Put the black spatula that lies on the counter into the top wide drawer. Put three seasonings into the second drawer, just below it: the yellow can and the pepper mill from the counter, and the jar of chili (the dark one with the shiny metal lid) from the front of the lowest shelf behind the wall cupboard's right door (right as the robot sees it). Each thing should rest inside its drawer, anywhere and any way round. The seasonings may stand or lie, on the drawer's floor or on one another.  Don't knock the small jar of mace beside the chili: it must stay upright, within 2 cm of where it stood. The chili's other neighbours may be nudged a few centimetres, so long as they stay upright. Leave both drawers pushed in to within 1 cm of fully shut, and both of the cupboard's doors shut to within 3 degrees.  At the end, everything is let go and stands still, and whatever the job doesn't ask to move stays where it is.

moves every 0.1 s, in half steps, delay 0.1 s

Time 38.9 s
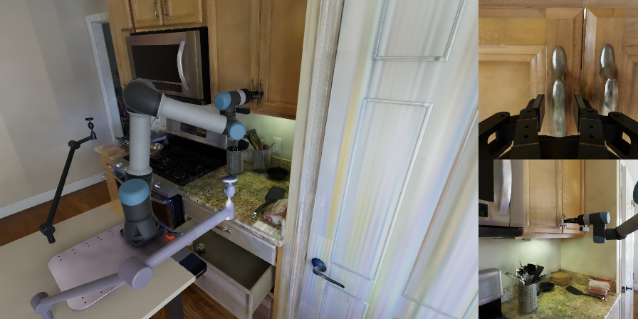C523 R531546584562500579421500562030

hold
hold
hold
hold
hold
hold
R498500500
R497500503
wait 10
R500500498500502500484
R500500498500502500484
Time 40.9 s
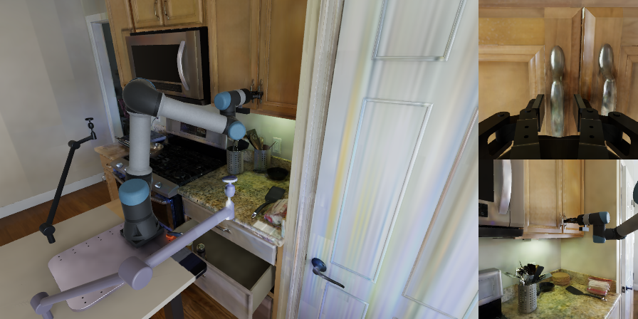C523 R530546585562500579421500562030

R500500500500500500484
hold
hold
hold
R498500500500500500486
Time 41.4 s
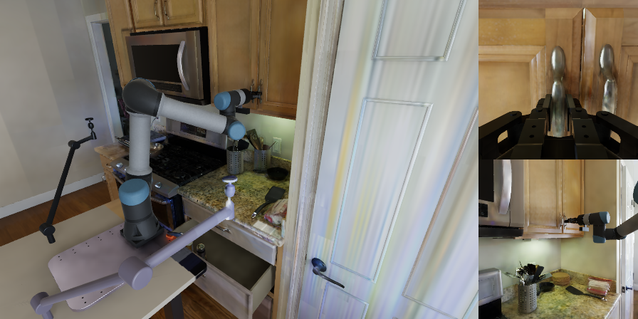C523 R531546584562500578422500562014

R498500500500500500486
R499500502500500500487
R500500502
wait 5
R490500484500496500490
R480500468
R468498446500492500490
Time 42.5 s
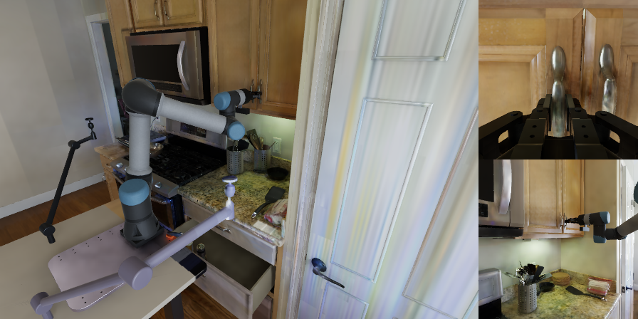C523 R529546582561500579421500561013

R466500438500492500490
R465500428500488500490
R467500428500490500490
R471500425500490500490
R475500424500490500490
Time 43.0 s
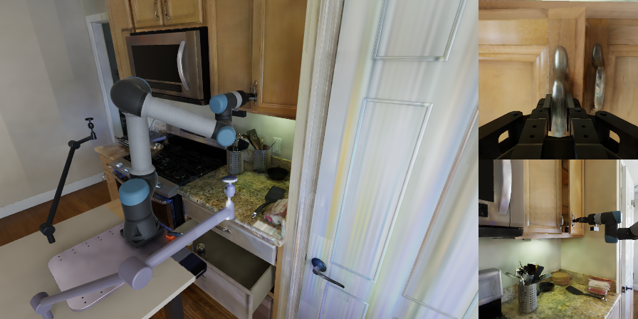C523 R522546566555500583417500555013

R477500425500490500490
R481500426500490500490
R487500439500494500490
R490500451500494500490
R494500475
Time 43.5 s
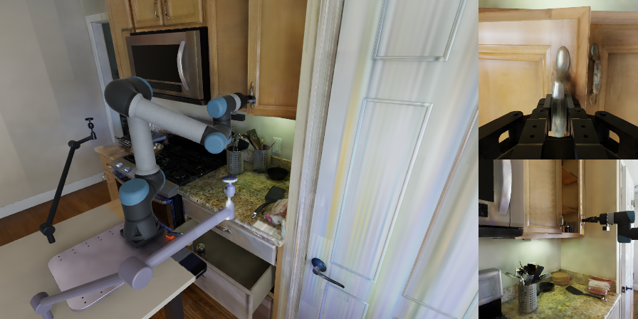C523 R519546551550500587413500550012

R495500489
hold
hold
R496500501500500500516
R496500501500500500516
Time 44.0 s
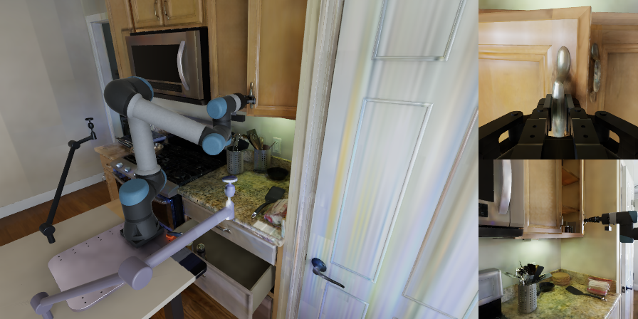C523 R518546550549500587413500549012

R496500501500500500516
R498500500500500500509
hold
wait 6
R487500481500510500500
R472500462500520500500
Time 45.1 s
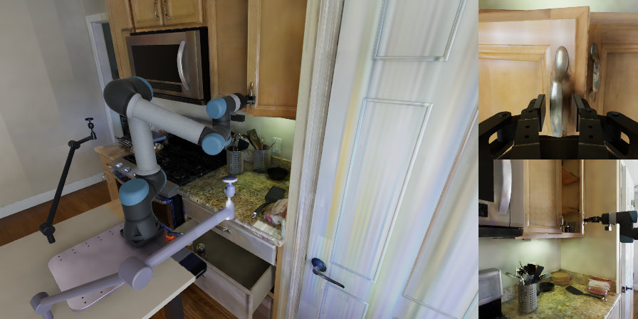C523 R518546550550500587413500550028

R462498462500524500500
R466498478500522500500
R463500518500520500500
R458500546500520500500
R466500568500524500472
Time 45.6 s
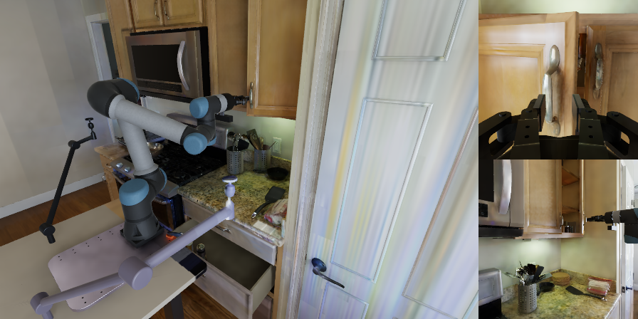C523 R510546547564500577423500564028

R478500569500530500472
R496502567500536500473
R503502561500538500487
R516500554502540500500
R520500548502542500500
